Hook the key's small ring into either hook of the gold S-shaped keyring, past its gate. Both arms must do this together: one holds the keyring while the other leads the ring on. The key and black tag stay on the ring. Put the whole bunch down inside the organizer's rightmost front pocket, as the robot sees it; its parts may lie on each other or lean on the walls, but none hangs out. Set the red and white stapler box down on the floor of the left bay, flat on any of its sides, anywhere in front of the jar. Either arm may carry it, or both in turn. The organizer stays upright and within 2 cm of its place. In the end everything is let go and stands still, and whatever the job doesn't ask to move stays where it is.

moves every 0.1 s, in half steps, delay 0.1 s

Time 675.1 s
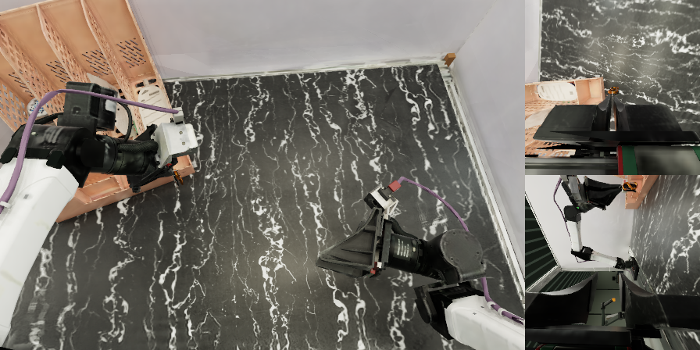C568 R524643274404503527502600496042 L456650316555579528532511406002

R530488512504524502500 L455516531489490537500
R527486509504522502500 L464508530491490531500
R528484510504524500500 L471510529491490531500
R526486511502522501500 L477510519490492530500
R526490511500522500500 L485506520491492531500
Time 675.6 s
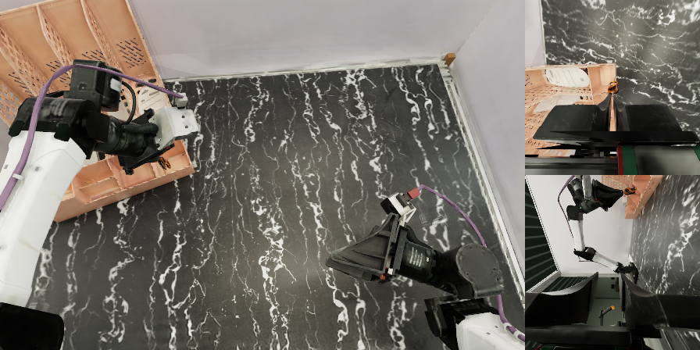C568 R528642274407502537501600497042 L449652324537588529535516408002

R523492512502520501500 L492506514492494525500
R520494510500516500500 L493508506491492522500
R518494510500516500500 L491506505490492518500
R518492510502514501500 L492504510492490518500
R518492510502514501500 L494506510492492518500
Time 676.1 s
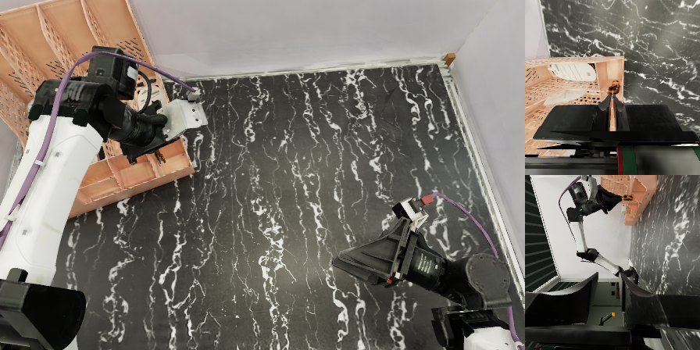C568 R531642274410502544501600497042 L447652328523593529535520408002

R518494510502514501500 L496508509490492518500
R516492509502512501500 L500508500491494511500
R511492509502510501500 L500508494492494508500
R510490508502508501500 L500508485491496505500
R507492509502508501500 L501504487495496502500
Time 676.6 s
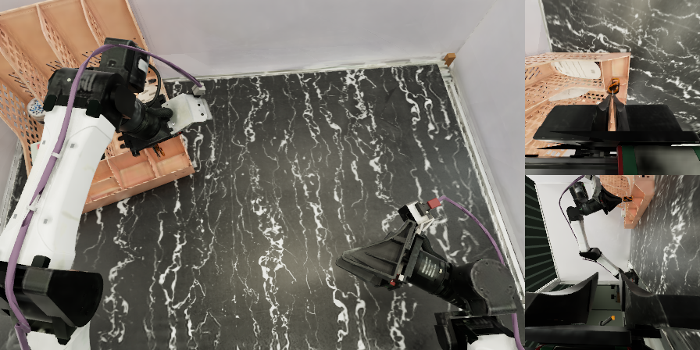C568 R532642274412503547501600497042 L446653331515595528535522409002

R508492508502506501500 L504504491495496502500
R506492507502506501500 L506504492496496500500
R504496506 L506504492
R503498503 L504502495
hold
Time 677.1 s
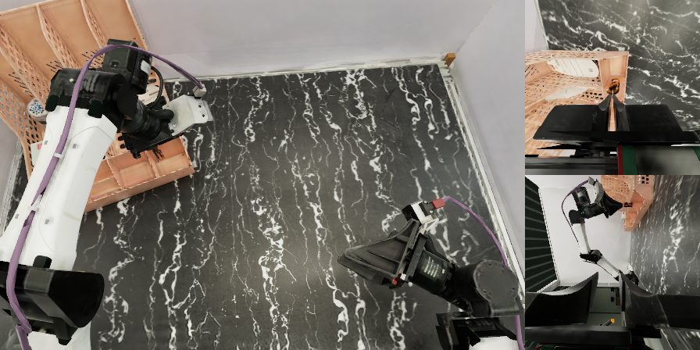C568 R533641275413502550501600498042 L446653330513595527536520409002

hold
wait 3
L496518505
L492534508499500502500
L487556510
L484564513501498503500
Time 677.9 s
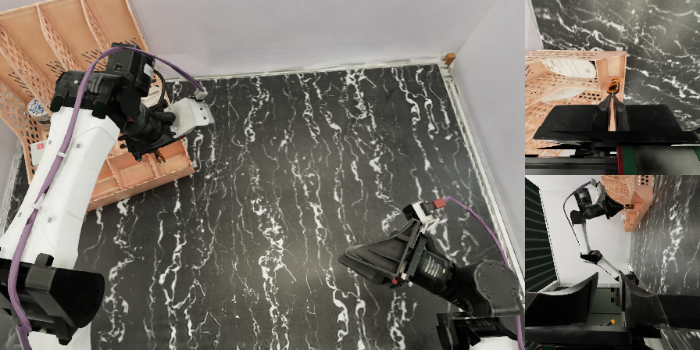C568 R533641276414502551501600497042 L446656329513596524537518409002

L485568515
L490560520508498501500
L497546527515500495500
L502534531518502488500
L514522534522504479500
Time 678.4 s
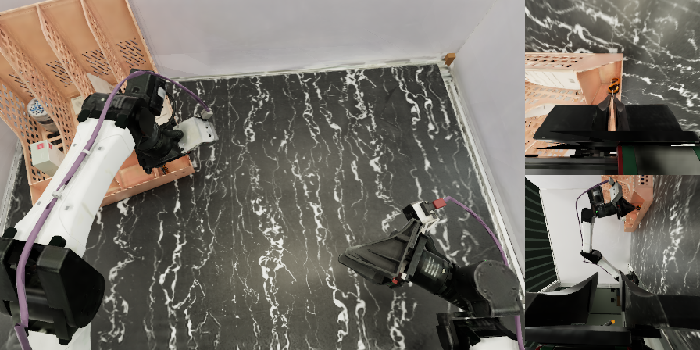C568 R533641276414502551501600497042 L445672328511597520537515408002

L524508536524504469500
L527512524521506465500
L526514520518506466500
L523514518517506470500
L521504517516506472500
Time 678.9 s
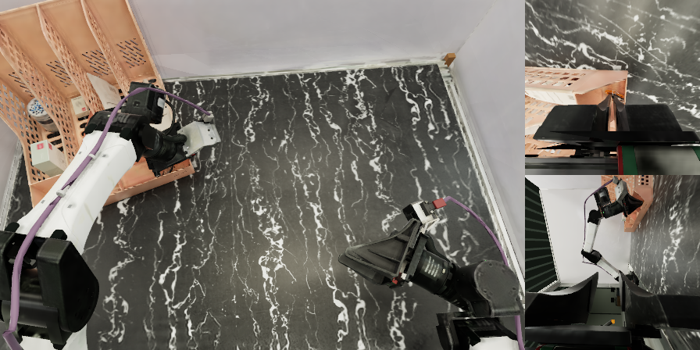C568 R533641276414502551501600497042 L449679332524593528537518409001

L518498514512506477500
L517496511510504480500
L514494508509504484514
L509494504507504488509
L508494501505504489507
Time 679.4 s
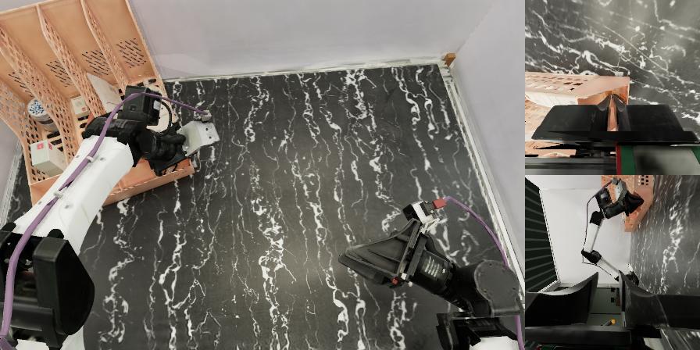C568 R533641276414502551501600497042 L451680334531590532537519409007

L505488504506502492500
L502484505506502492500
L498484504506500496500
L498484504
L499484502
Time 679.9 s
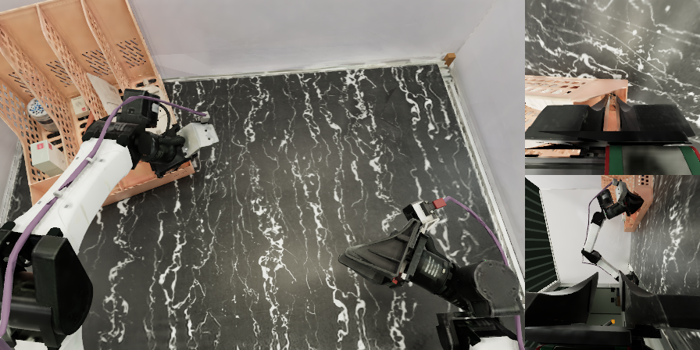C568 R533641276414502551501600497042 L452681334535588532538518409010

L500484504
L495476496
L488470488
L481454479
L472442469
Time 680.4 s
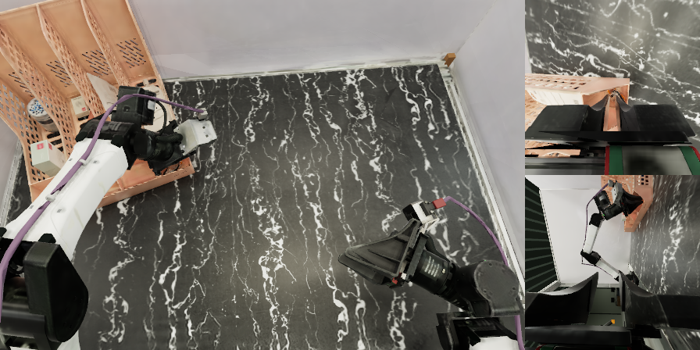C568 R533641276414502551501600497042 L451676335535587535538521410010

L469436459491500507500
L470436453486500514500
L471432449481498525500
L470420453482496534500
L470422453482494538500
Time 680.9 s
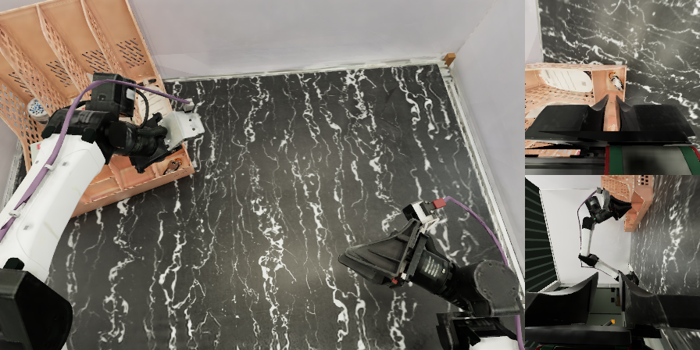C568 R533641276414502551501600497042 L447663330532588534539520410010

L472432452480494537500
L482462456481496529500
L485490463483498521500
L486514472484498517500
L489516480486498514500
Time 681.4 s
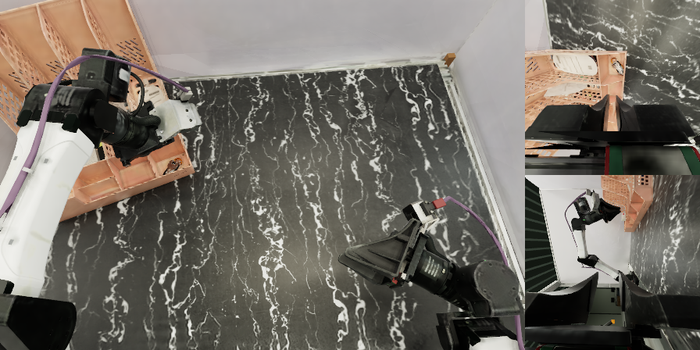C568 R533641276414502551501600497042 L444651326520593531538522410010

L492514488491498511500
L495512491492498510500
L497512497494500508500
L501512498496500505500
L502516501
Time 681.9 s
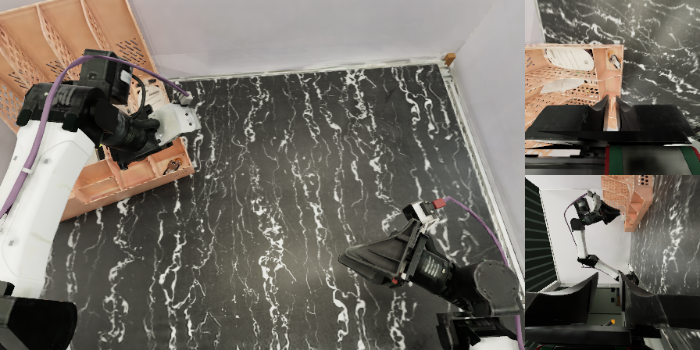C568 R533641276414502551501600497042 L443650324516594529538521410010

L500518500
L499516502
L500510500
hold
hold
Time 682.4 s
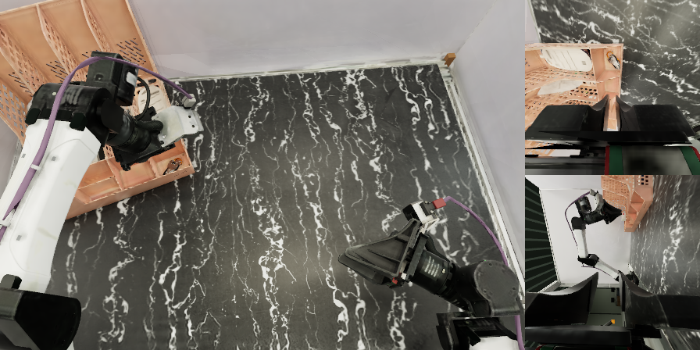C568 R533641276414502551501600497042 L443652324515595527537520409010

hold
hold
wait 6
L501494503
L501494503
L501494503
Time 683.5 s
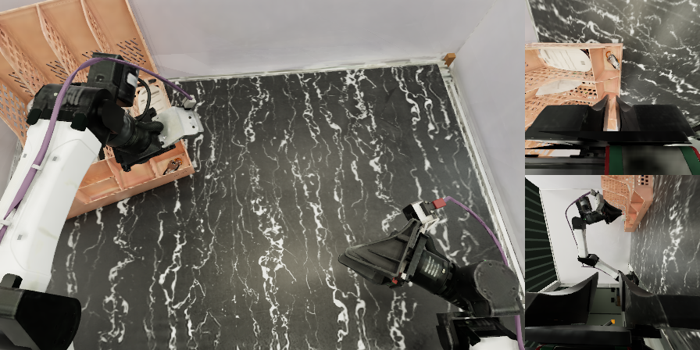C568 R533641276414502551501600497042 L443653324514595526537519409010

done
